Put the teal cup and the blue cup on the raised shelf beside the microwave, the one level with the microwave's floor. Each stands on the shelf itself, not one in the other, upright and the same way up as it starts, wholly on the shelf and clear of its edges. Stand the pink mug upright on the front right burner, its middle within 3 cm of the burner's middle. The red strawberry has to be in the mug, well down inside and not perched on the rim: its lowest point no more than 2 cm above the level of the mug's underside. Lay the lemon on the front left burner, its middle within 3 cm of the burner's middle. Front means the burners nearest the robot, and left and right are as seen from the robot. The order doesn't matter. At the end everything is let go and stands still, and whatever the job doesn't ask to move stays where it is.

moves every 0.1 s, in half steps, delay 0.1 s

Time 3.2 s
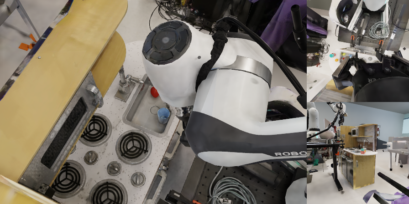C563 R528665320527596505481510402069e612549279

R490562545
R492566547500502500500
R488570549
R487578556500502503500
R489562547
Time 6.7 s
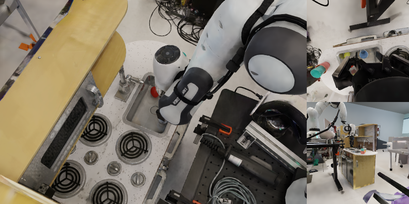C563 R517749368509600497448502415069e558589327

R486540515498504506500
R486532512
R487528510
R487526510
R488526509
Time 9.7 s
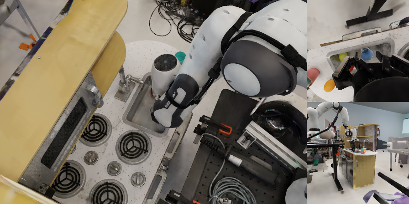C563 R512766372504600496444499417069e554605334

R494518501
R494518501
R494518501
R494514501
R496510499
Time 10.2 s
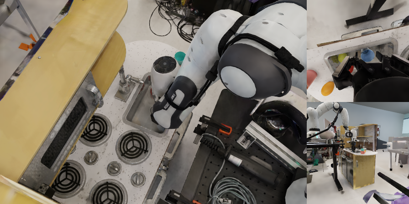C563 R512769372504600496444499417069e553608335

R496506499
R497502500
hold
hold
hold
hold
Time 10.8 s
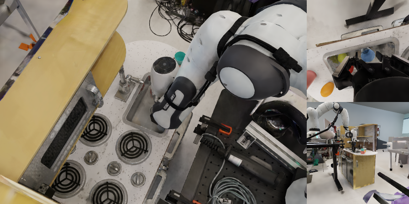C563 R511770372504600496444499417069e553609335

hold
hold
hold
hold
R503500502
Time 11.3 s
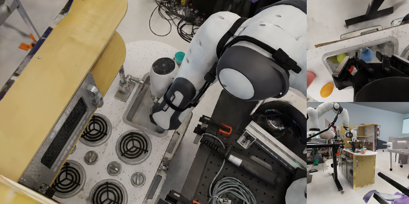C563 R511770372504600496443499418069e553609334

R503500502
hold
R502500501501500498460
R500500500500500500460
R500500500500500500460
R500500500500500500460
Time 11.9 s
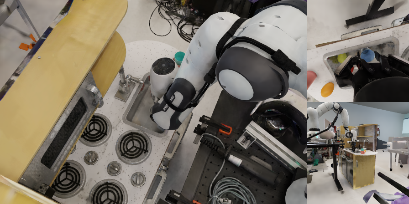C563 R511770372505600497443500418053e553609334

R500500500500500500460
R500500500500500500460
R486492505500502500460
R473484512500506500490
R455484518500512500490
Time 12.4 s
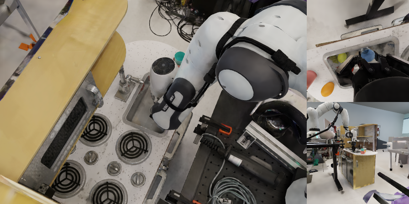C563 R510770373504600497442500418049e552609334

R450488519498516499490
R452494516497516498490
R459500514497516498490
R469504511497514498490
R477506510495512496490
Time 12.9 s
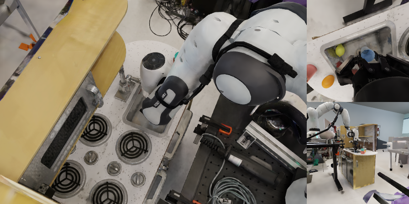C563 R502768376503600498436500423049e551610333

R481506508495510496490
R484506508495508496490
R485506506497508498490
R488504503497506498490
R492506501495506496490
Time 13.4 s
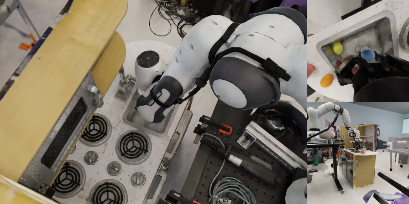C563 R498769378502600498432500426049e550613333

R493508499495506496490
R496508499495504496490
R498506499495504496490
hold
hold
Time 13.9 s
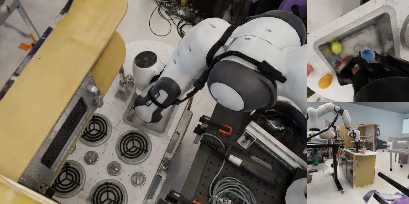C563 R496770379503600498431501428049e549615333

R502498497
R502498497
R502496497
hold
hold
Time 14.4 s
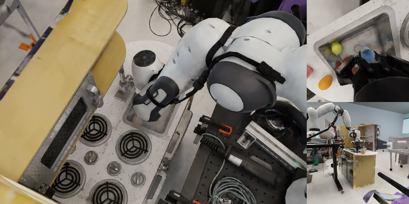C563 R497770379504600497430500429049e549615332

hold
hold
hold
R500498500500498500524
R500498500500498500524
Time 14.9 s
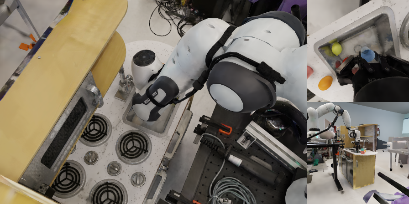C563 R497770379504600496430500429049e549615332

R500498500500498500524
R500498500500500500517
R500498500506514505508
R499500502511528511500
R497500500517538513500
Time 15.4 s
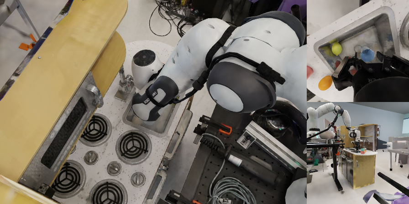C563 R496770379503600497429500430073e549615332

R502500497521544516500
R505500494523546516500
R505498494526548515500
R505496494527548514500
R504496495529548512500
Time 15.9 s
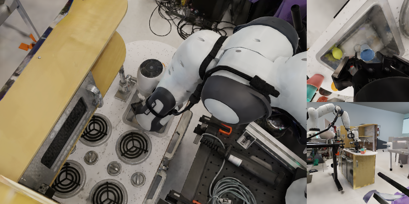C563 R496770380496600509413501451073e545616326

R505498496531546512500
R504500498533544513500
R506504499537542511500
R507506501540540511500
R508506503538532509500
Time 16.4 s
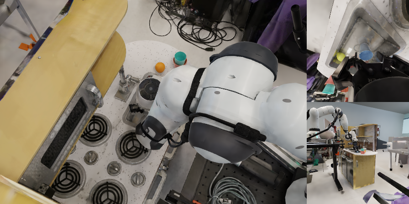C563 R495769379496596528403503477073e536619310

R505508504538526509500
R507508508532516507500
R509508512528510506500
R510508513521506506500
R511508516515504507500
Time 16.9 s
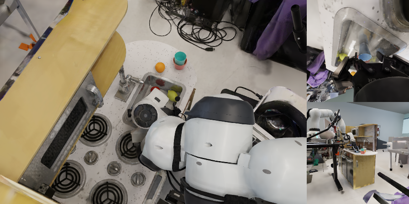C563 R495769378499589546401504490073e530628290

R509506515509502505500
R507506513506502505500
R505506509504502505500
R504506505504500505500
R505508504
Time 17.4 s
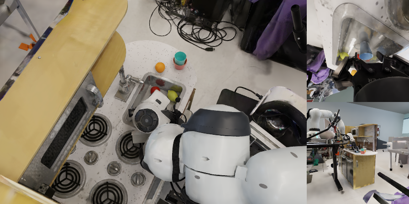C563 R495769380498587550400503491073e530631286

R504508501
R504508498
R501504496
R498502496
hold
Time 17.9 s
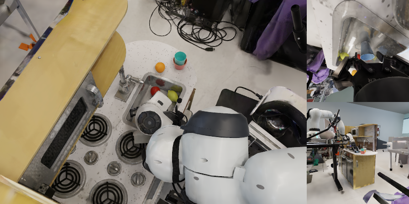C563 R496770380497586552400502491073e530633286

hold
hold
hold
R497498498
R497496498
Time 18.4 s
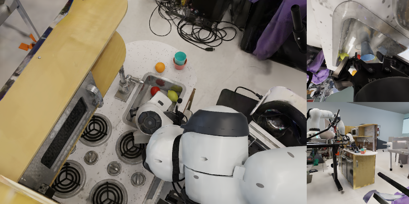C563 R496771380497586551400502491073e530633287

R498496499
hold
hold
R504500498498500499460
R504500498498500499460
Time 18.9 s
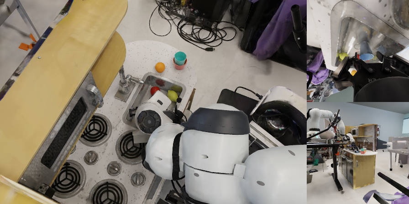C563 R495770380496586551400501491071e530632287

R504500498498500499460
R504498498498500499460
R504498498501500498460
R504498498500500497460
R505480504501500498460
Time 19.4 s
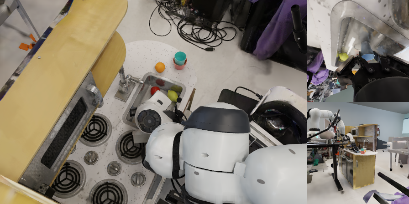C563 R495770380496586551400501491048e530631288

R504462508501500498460
R499418512497492500490
R493380515496486502490
R488350509492476504490
R487334497488468506490
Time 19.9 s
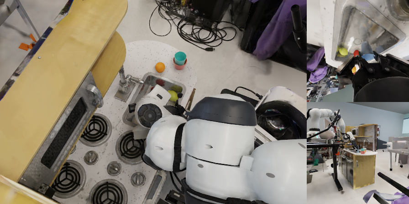C563 R494761382494586550401501486048e531623290

R485332481485460506490
R486332472484456508490
R486334466485454506490
R485336463488452506490
R485344463494452505490
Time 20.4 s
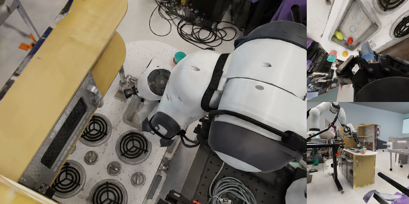C563 R488732382478589540408496460048e543593304

R487354462498450503490
R487370462503450502490
R487384465506452502490
R487400467510454503490
R485412471513456503490
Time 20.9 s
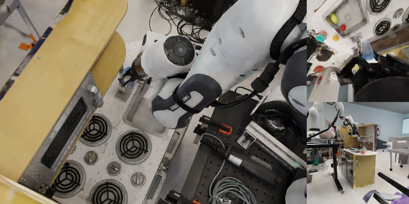C563 R481703378461586533428493431048e563572310

R480422477515458507490
R473426479515458509490
R456442494514464511490
R445458508510472510490
R442478513507480508490
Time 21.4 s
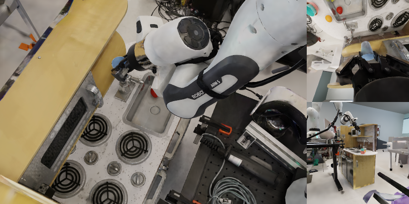C563 R474684375447580529451499413048e575565313

R438508521502490507490
R442536523
R444556523
R448564521494502501490
R457558517493504499490
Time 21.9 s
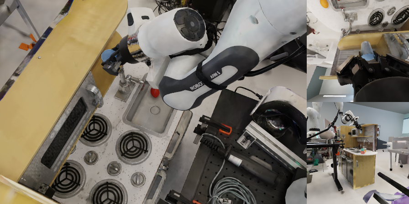C563 R467680377443577528458501409048e576566317

R461554515496504499490
R467550513496504499490
R470550512496504499490
R472550514496506499490
R477548513496506499490
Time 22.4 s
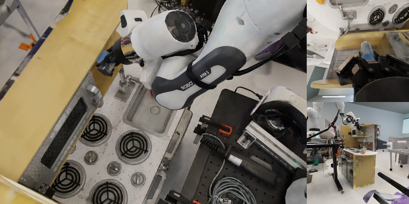C563 R463684378442577527459501409048e573570320

R477548513496506499490
R479546511496506499490
R480544510496506499490
R483540509496506499490
R484538508496506499490
